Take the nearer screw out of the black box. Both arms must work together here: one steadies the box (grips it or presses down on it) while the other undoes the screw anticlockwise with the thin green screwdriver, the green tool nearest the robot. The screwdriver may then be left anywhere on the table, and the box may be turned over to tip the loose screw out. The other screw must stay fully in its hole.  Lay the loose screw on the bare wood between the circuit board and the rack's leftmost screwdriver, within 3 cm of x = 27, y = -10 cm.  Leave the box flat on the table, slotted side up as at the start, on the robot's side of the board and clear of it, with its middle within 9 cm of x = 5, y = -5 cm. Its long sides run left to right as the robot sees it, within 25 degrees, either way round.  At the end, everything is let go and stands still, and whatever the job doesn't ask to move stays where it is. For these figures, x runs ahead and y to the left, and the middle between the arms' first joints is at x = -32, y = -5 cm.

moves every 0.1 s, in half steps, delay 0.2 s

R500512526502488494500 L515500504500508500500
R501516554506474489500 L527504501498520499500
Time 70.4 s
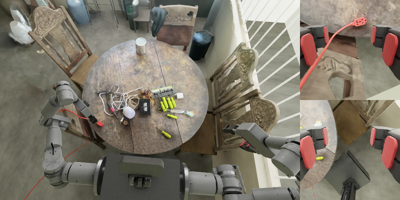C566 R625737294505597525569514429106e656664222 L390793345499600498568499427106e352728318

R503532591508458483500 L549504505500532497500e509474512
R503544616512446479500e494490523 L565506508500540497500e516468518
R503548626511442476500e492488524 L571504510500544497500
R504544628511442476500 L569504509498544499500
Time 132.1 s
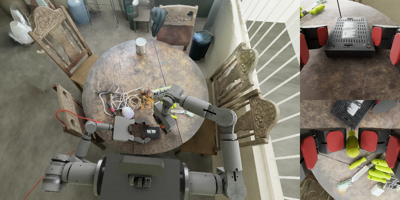C566 R524803329500600499442501582002e583670302 L501824322591542499496505400074e384790257

R498500503500460500499
R498502503500460500499
R498502503500460500499
R496502502500460500499e491496495
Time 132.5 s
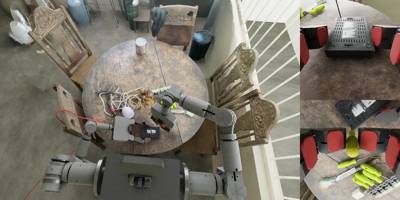C566 R524803330500600500421501562002e581670302 L501824322591542499496506400074e384790257

R496502502500462500499e488492493
R497500500500478500499
R497500500500478500499
R496500502500468500499
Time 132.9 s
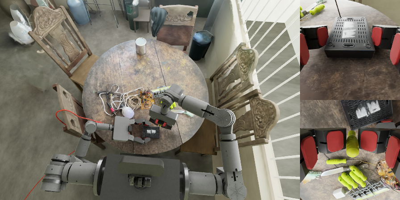C566 R523803331500600500408501539002e580671302 L501824322591542499496505400074e384790257

R497502500500476500499
R497502500500476500499
R496500502500468500499e491496495
R497500500500476500499e491492493
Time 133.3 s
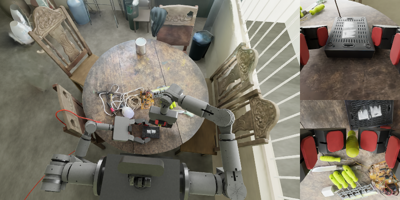C566 R523803331500600500402500522002e580671302 L501824322591542499496505400074e384790257

R496500499500476500499
R494502501500468500499
R497502500500476500499
R498500499500476500499
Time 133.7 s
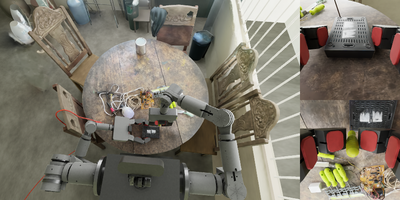C566 R522803332500600500400500501002e579671302 L501824322591542499496505400074e384790257

R497500500500468500499
R497502500500476500499e489494494
R498502499500492500499e491490493
hold
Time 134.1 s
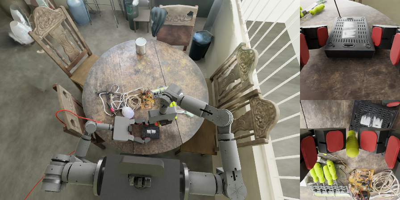C566 R521803332500600500402500482002e579672303 L501824322591542499496505400074e384790257

hold
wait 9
R500486500
R500472500
R507462495497506500499
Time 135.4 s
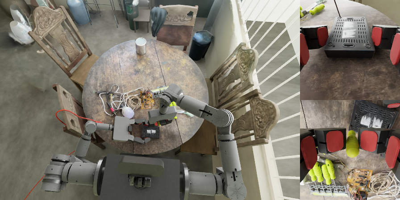C566 R521803332500600500402500480002e578671302 L501824322591542499496506400074e384790257

R511456493493514502499
R524466488489526504499
R532476485484536505499e534488496
R539486482479542507499e543494500
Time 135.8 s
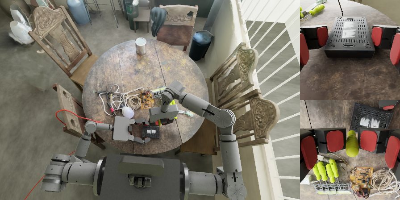C566 R523796331499600497401499487002e581668301 L501824322591542499496506400074e384790257

R540494478478546508499
R544498479478550508499 L509478502503502500490
R543498478478550508499 L515458507506502499490
R543498478478548508499 L525444527529506495490
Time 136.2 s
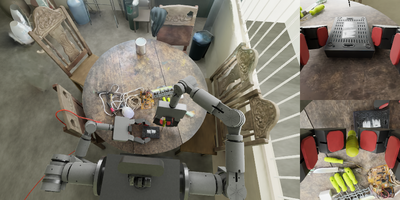C566 R531793328491598484402494519002e591668301 L501823322591542499496506400074e384790258

R543498478477548507499 L534438541551510489490
R544498479477548507499 L534442554564514489490
R544498479478548508499 L532450560569514490490
R538504481477546513499 L525456575571512497490
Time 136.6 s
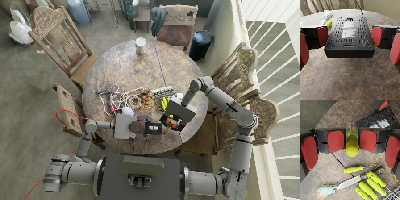C566 R540793323478594474415495553002e607670301 L506813328593538504491532406074e386790260

R532510482478544518499e587522477 L519462583570510504490
R522522484480540525499e594540474 L512466595571506513490
R515530487481536531499 L507470602573502517490
R510538487482534536499 L503472606572500518490
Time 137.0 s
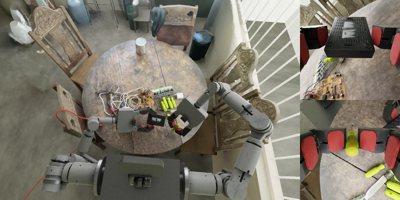C566 R547794318459586469437498578002e625676297 L511804344593533514483574435074e386789267

R506542489482532539499 L502474608571500520490
R506544489481532541499 L503474606572500521490
R506546489481532541499 L504474602571500523490
R507546488482532539499 L500476584566500529490
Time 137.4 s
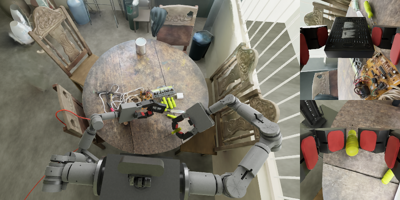C566 R549802315432567471458496591002e644692292 L511799366589534532471594481074e387788273

R505544487482532539499 L497478569561500535490
R501534488485526532499 L496484545554500547490e521492529
R502526491489520524499 L491484528549498554490e531490532
R500512497495510513499 L488484519547496557490
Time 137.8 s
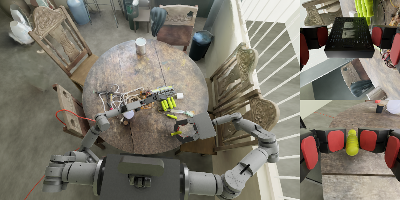C566 R550812313411542483480499598002e653714286 L511796382580537547448582524074e391787277

R501504498 L486486515544494560490
L489492507546496561490e548484530
L489500504547498560490e538488520
L495524493548502558490
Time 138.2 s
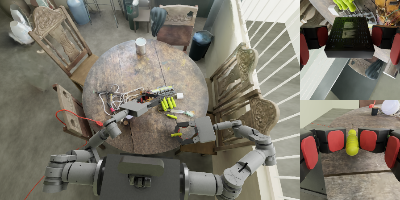C566 R550814312407534487487502599002e654722284 L510793385561549563421542544074e400785282

L498546486547504557490
L503552480537506544490e548534377
L505544481527504531490
L502542481526502515490
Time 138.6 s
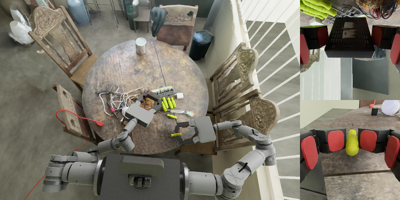C566 R550814312407534487487502599002e654722284 L509800383542546578415490552074e408786276

L498540483526500503490e462520425
L496530482523498493490e461516426
L494520485523496487490
L495514486524498486490
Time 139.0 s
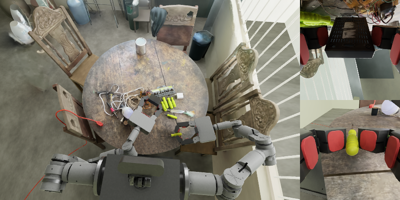C566 R550814312407534487487502599002e654722284 L509808380539535585417474549074e406790259

L495510486523498487490e477504474
L494506488523498487490e492502481
L498506486523498487490
L500502487521498489490
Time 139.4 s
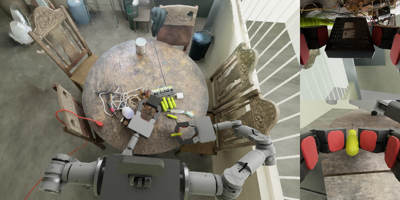C566 R550814312407534487487502599002e654722284 L507812378539517591413475542074e400791253

L496496492523498487490
L497496495513498493490e516498505
L500494500e510500487
L500496500
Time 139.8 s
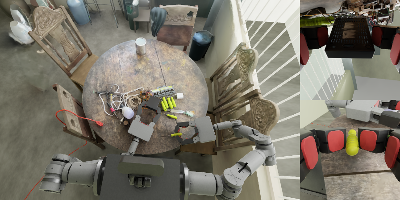C566 R550814312407534487487502599002e654722284 L507814375538501592410477538074e401791256

L500500500
hold
hold
L496492499500500490490
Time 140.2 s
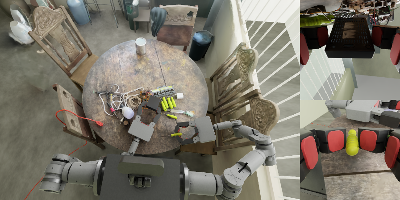C566 R550814312407534487487502599002e654722284 L507813375538500592410477537074e402791255

L492482497499500482490
L486488482499500489490
L484498465e484502455
L501500506e508500481
L523502548
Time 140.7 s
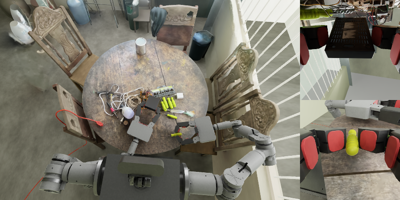C566 R550814312407534487487502599002e654722284 L505811373538497592408484537074e401791255

L506498512
L482496455
L497502488
L518504545
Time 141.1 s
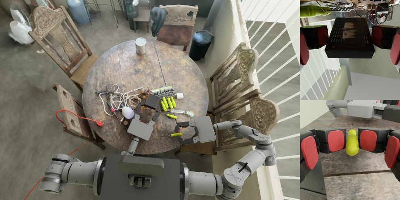C566 R550814312407534487487502599002e654722284 L505810374538497593408485537074e402791254

L505494514
L482496455
L500500500500500500490
L500500500
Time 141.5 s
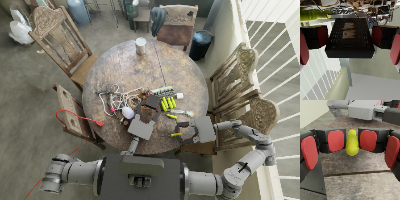C566 R550814312407534487487502599002e654722284 L505811376538497593408484537074e403791254

L493494492
L495500486
hold
hold
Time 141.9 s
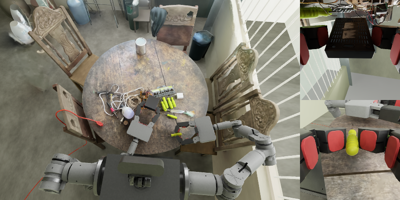C566 R550814312407534487487502599002e654722284 L505811373538498592409484537074e401791252

hold
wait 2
L502490501493502502490
L503480502482502506490
L507470511475506509490
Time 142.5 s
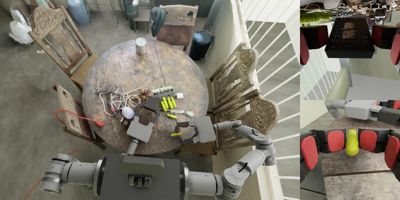C566 R550814312407534487487502599002e654722284 L504812373538500592409484537074e401791250

L512468514473510509490
L515470514475510509490
L513472515478508506490
L509486507487504500490e525496504
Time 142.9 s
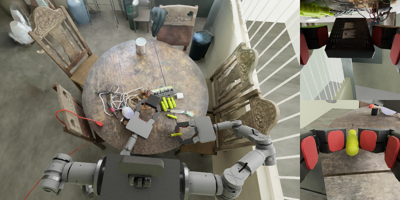C566 R550814312407534487487502599002e654722284 L506804376542516589412482544074e403790238

L506498499494502498490e495504516
hold
hold
hold
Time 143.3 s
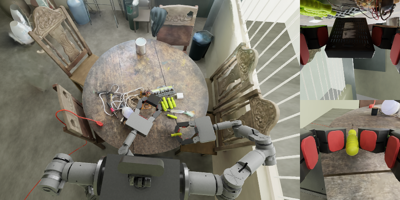C566 R550814312407534487487502599002e654722284 L507803377544525586414485548074e409788235

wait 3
R506496502500502497499 L503488512485500496490
R513490503499506494499 L504476524471500492490
R527482508500510490499 L507466531458500482490e533500617
R534476511501512488499 L512464530452502477490e533492653
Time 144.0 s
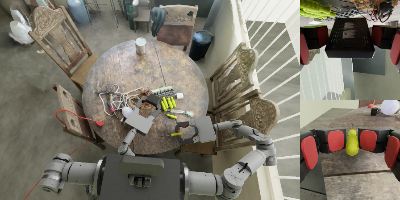C566 R550812313407535488488502599002e655720283 L507801379544530585413489548074e412788240

R537476514501514488499 L512468524454506471490
R535476514500514487499 L512476514455506467490
R533476516498516486499 L513488503459504458490e470492581
R532474517501516486499 L515494497460504451490e429506561
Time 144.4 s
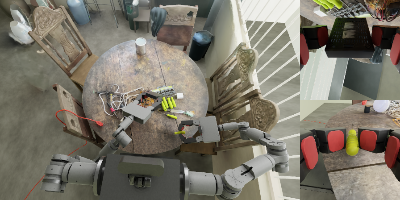C566 R556807315409542496497502600002e661709274 L508794385552547571415521548074e417786263

R531476519500518484499 L512504494461506449490
R528476522498518486499 L511504493462504448490
R526476523500518484499 L512504484459504448490e409510515
R523476523498520483499 L512504481458502450490e400506518
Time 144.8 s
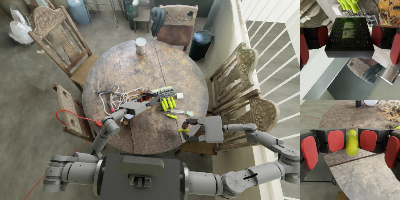C566 R562802319414551506509503600002e666698263 L510795385570545556431562537074e408786273

R522476527498522483499 L506508467455500457490
R521476529498522483499 L503510451448500462490
R517476531496520482499 L500514432442500470490
R513478535495520484499 L500516416440500476490e476504489
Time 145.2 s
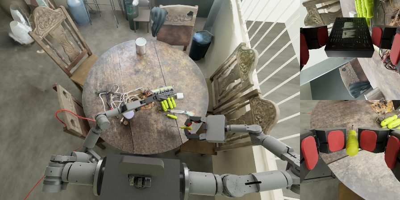C566 R566797323423561517524503597002e668691251 L512796380584534543457589513074e394787274

R508478539497522485499 L500520409439500480490e474504487
R502478540497522485499 L497522406438500482490
R497480546495522486499 L498520405435500482490
R493480551495522486499 L498520405435500482490
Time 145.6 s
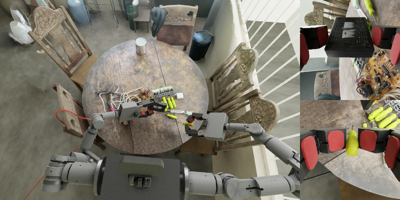C566 R568793330434570526539504592002e667685245 L512800363590534528473592472074e390788272

R487480553494522485499 L495520409438500485490
R483480555494522485499 L492522413437498486490e482504471
R478482557494522488499 L486528421437494494490e482504471
R475486554494520488499 L480532428437492499490
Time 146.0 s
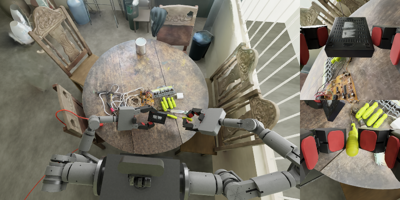C566 R566790340446578532555504584002e661677252 L511804344594533513484572433074e389789267

R471490551493520489499 L474536439438488505490
R467492548493518489499 L469538445440488509490
R463494544495518491499e401438555 L469544453447488509490
R458496544493516492499e398446550 L471548459453490509490
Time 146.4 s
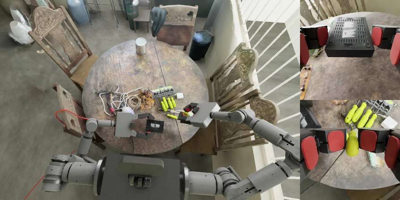C566 R561788351458584535567503574002e647663265 L507811330593537504490534406074e387790262

R455500541495514493499 L478546473469494507490
R450502537495514493499 L485542486486498502490
R447506532494514495499 L494528495
R447506532494512495499 L498514499
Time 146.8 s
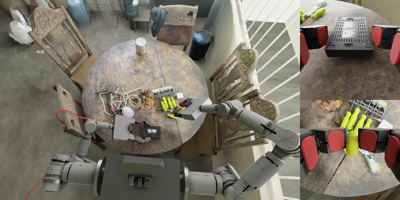C566 R553787360467587536576501565002e627653275 L501821322591542498495506400074e386790260

R455506526494510495499 L498508499
R462506519495508496499 L500506500
R480504510 L501504498
R495502503
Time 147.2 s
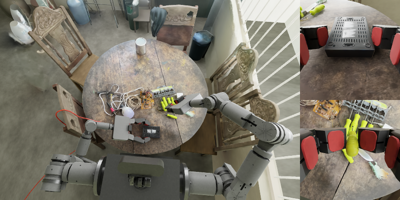C566 R544788367474590535581501559002e611651282 L501823323591542498495505400074e385790259

hold
hold
hold
hold
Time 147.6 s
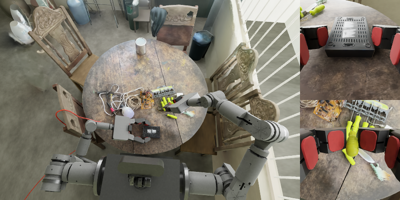C566 R542788368474590535582501558002e606651284 L501823323591541498496505400074e385790259

R485504506500504500499 L500498500500500500540
R469506514498506499499 L500496500500500500540
R453510521498508499499 L500498500500500500540
R442512526498512499499 L500496500500500500504
R444518523498512499499 L500494500500500500514
R447520522500510500499 L500490500
